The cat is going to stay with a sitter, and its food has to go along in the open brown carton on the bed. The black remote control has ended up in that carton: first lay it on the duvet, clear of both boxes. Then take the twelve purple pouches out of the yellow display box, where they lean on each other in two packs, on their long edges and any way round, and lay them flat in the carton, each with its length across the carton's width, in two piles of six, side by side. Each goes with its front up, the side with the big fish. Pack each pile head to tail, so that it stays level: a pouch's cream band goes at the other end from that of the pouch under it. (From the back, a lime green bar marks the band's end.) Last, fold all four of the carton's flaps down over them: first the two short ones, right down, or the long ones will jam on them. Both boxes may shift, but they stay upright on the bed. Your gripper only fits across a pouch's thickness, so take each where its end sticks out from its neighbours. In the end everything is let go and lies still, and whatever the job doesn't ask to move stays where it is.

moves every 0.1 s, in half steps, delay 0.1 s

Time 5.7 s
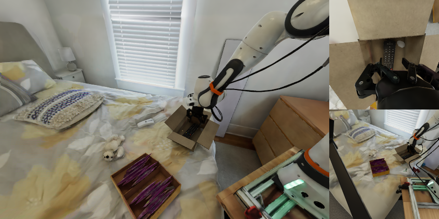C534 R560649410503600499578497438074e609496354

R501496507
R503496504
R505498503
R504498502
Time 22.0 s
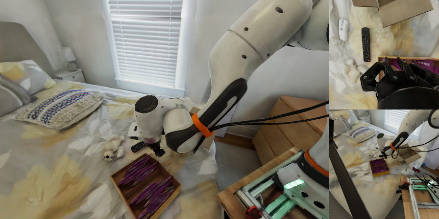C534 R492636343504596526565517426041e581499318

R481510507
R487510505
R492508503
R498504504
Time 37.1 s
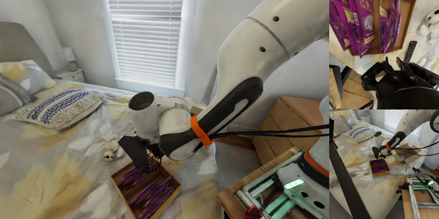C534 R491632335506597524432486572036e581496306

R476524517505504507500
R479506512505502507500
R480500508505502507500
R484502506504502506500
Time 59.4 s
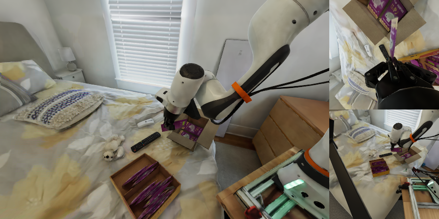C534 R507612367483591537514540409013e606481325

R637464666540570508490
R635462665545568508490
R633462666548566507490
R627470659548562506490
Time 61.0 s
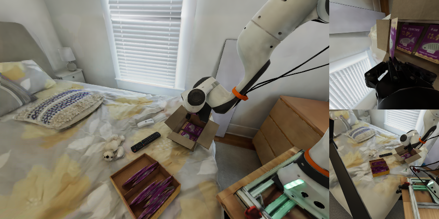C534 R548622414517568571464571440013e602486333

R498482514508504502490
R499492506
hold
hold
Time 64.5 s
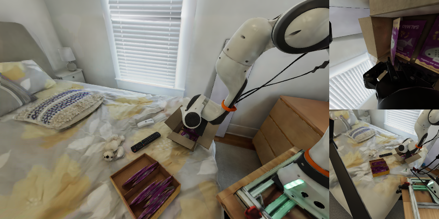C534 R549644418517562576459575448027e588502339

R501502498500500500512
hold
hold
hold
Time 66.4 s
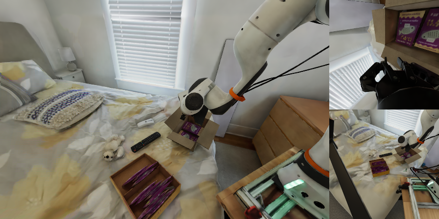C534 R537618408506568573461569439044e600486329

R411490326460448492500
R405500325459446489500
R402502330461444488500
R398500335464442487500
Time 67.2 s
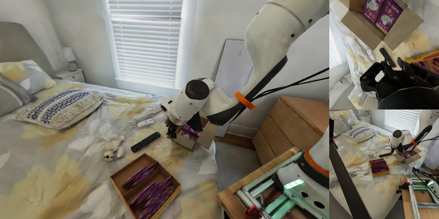C534 R504619356479590539511542410044e601483323

R375514350472438498500
R370516351473438500500
R368516350472440502500
R366514351471440504500
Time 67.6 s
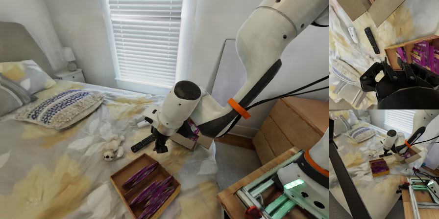C534 R489620335471593522536532412044e596487325

R367520353471442504500
R368526356471444506500
R389552389476456504500
R412578420479468503500
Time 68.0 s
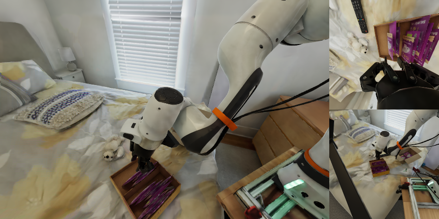C534 R473623312466594503559523423044e587497330

R440576458486480502500
R459564480490488502500
R469534491495492502500
R474508499498496504500
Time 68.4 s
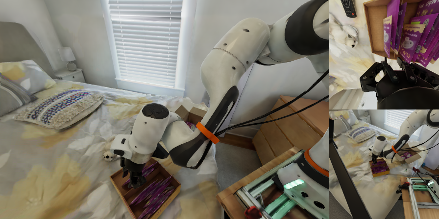C534 R467636304467594492566517427044e579509334

R477490502
R479482503502496505500
R481482502
R485484504
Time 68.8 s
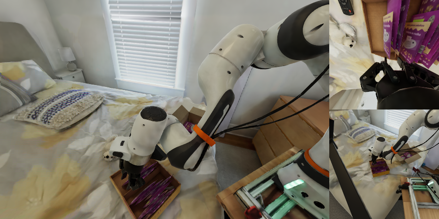C534 R465636304467594491566517427044e578512335

R489488504
R494492504
R497496501
hold
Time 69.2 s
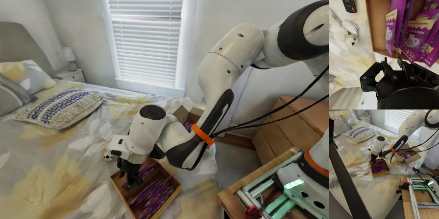C534 R464635305465593492567518428044e578512335

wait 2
R500510496500498500500
R498520495502496501500
R494534495
R489546499
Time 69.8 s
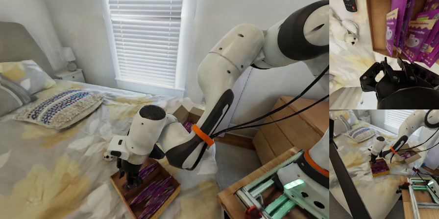C534 R464636304465593492568519429044e577513334

R486552502
R482554505
R482544505
R485534504
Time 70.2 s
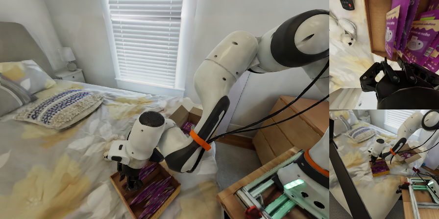C534 R463641304466594492569519430044e575515334

R479520512
R473508520
R471502524499502502477
R473500525500502500477
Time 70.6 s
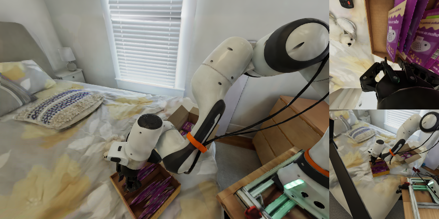C534 R460643306464593492569520430041e574519334

R482504518498502499480
R491508514499502497490
R509512518
R524514525
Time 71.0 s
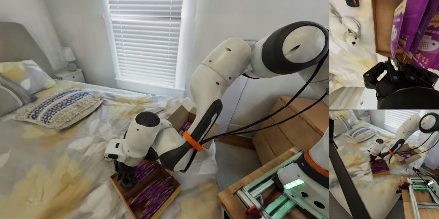C534 R458642308463593493568522430021e574520335

R529512527
R533512527
R530508517497500496480
R524504510497500496480
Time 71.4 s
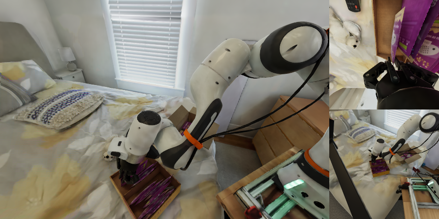C534 R460644311464593493568521430018e574520336

R519500502496500498482
R516500499496500498489
R516498499496500498490
R516498499496500498490
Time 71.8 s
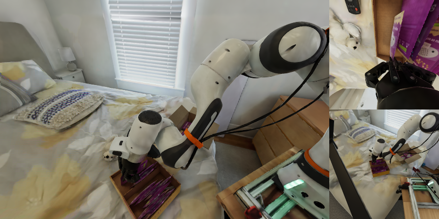C534 R460644312464593493568521430010e574520337

R516498499498500499490
R514498498
R512500499
R510500498
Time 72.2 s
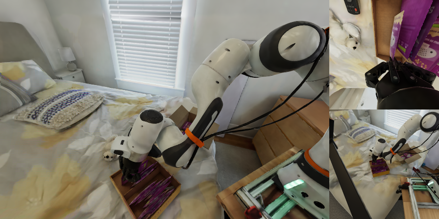C534 R461644312464593492568520430010e575519337

R505500498
R505480498
R505462498
R512410494
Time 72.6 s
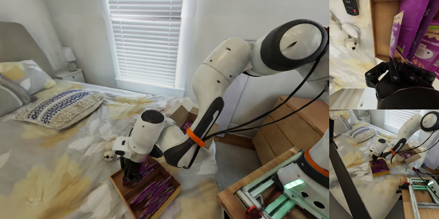C534 R462643311465593491569520430010e577517338

R518364491
R531328491
R546308496504504497490
R571336528508518497490
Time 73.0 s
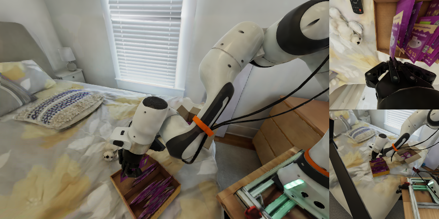C534 R463627309463592490568520429010e582508339

R591372560512530499490
R615424611515550501490
R628458644516566503490
R632472668519576507490
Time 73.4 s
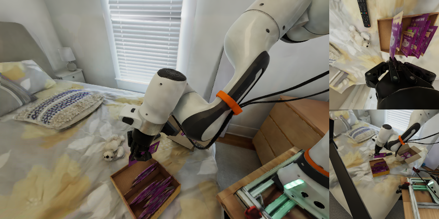C534 R475610317463593500557523421010e596491334

R628474675522580510490
R622468670523580511490
R615462662524580510490
R609460660524580510490
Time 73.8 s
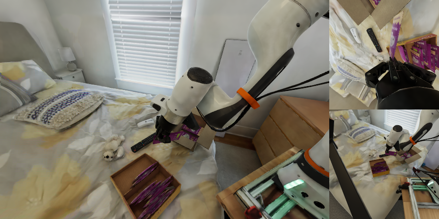C534 R499611348468591526519533408010e607480326

R609460661526580506490
R607464665526580501490
R607466665527580500490
R600476660525576499490
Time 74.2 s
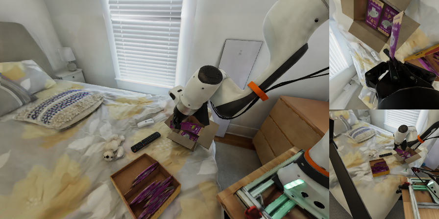C534 R517609369481588544486542411010e613477323

R594486654524572496490
R567518623519556498490
R538548596516542499490
R503558563511524501490
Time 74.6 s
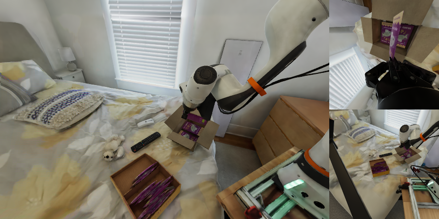C534 R537610390503583556457552426010e614477324

R480560541506514501490
R466540530506506501490
R458518526506502501490
R458502526508502502490
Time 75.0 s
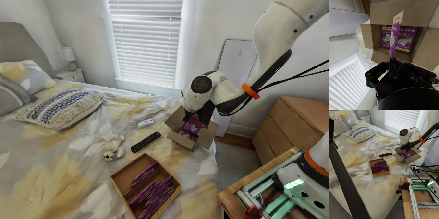C534 R539618392507583556453552429010e610480328

R461494526507500503490
R462492524507500503490
R463494522506500501490
R466496519
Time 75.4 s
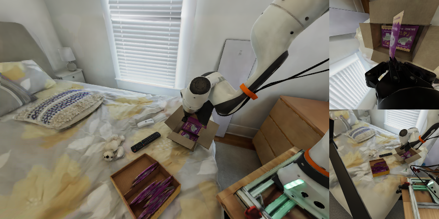C534 R538618393507582557453553429010e609480329

R473498514
R485502508
R496502505
hold
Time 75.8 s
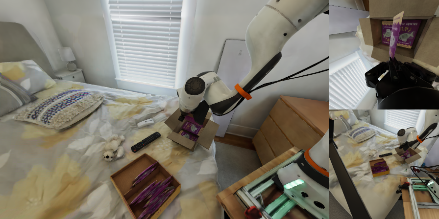C534 R534618395507581558453554430010e607482330

R504496500
R504496497
R504496497
R504496497
R504496497
R504496497
R504496497
R504496497
R504496497
R504496497
R504496495
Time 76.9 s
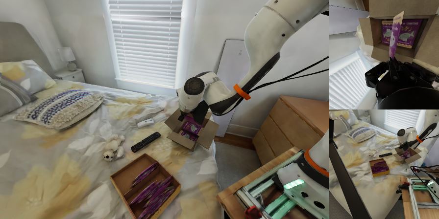C534 R534618396507581559453554431010e607482330

R504498495
R504500495
R504500495
R502500496
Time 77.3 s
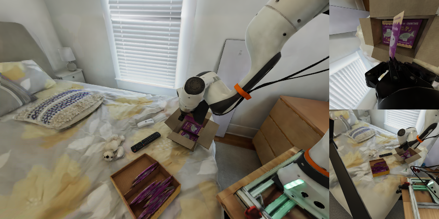C534 R534618396507581559453554431010e607482330

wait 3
R497514501
R496524505498496499491
R491554509497494496491
R487582514495492496491
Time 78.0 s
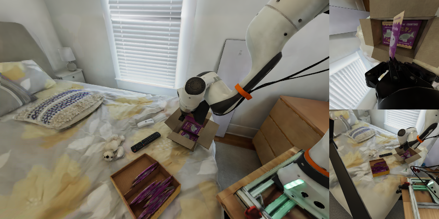C534 R535618395507581558453554430010e606483331

R485608517497492496491
R481624522
R478624523
R480622519
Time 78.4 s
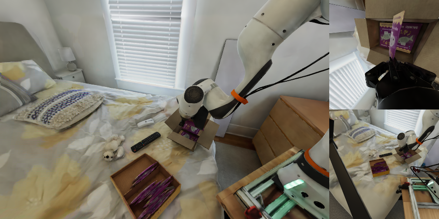C534 R535629396507581558457555428010e601487335

R490610511
R498596504
R499574502
R496558500497504505490
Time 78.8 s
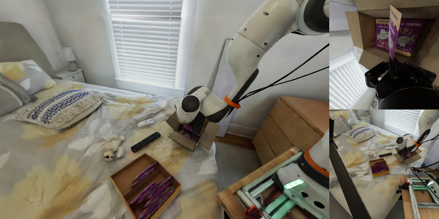C534 R534638397508581559459556428011e597492338

R494548499497504505490
R495546497497502505490
R493544497497502505490
R493544497497502505490
R495544497497502505490
R495544497497502505490
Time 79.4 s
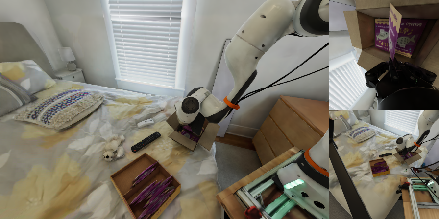C534 R534639398508580559458556429011e596493339

R495542496496502505517
R495540496496504505517
R496540494496504505517
R497532501497502501509
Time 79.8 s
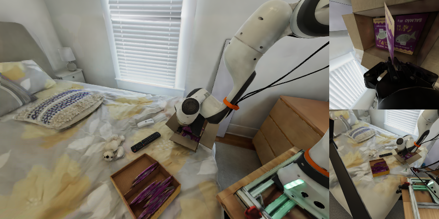C534 R535642396507582557456554428028e595495339

R492516507
R489500510
R489492510
R493488505
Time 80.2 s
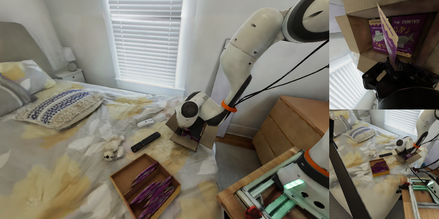C534 R534646397507582557456554428028e593497341

R496490503
R499492502
R502494501
R500480491
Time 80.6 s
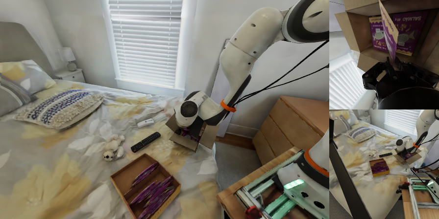C534 R533645397507582557456554428028e593497340

R494466484
R493428481
R495394478
R501362471499498497500
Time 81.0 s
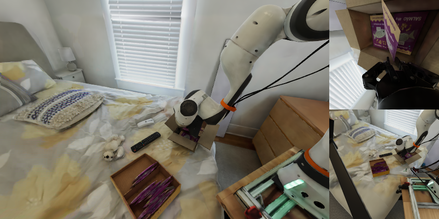C534 R531641397505582558456554428028e594495339

R508344464495496496500
R504370433489480490500
R496404403480464486500
R479456363473444478500
